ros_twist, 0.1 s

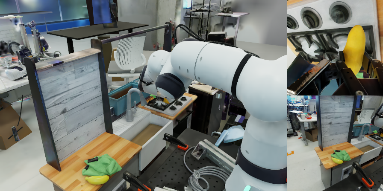R 638 -539 95, 34 -47 -81, 30 87 -38, 31. Camera -29 538 724, 55 -71 -44, -79 -61 0

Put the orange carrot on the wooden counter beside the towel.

twist: {linear: {x: -0.122, y: 0.095, z: 0.114}, angular: {x: 0.05, y: 0.00, z: 0.08}}
gripper: {position: 0.000}
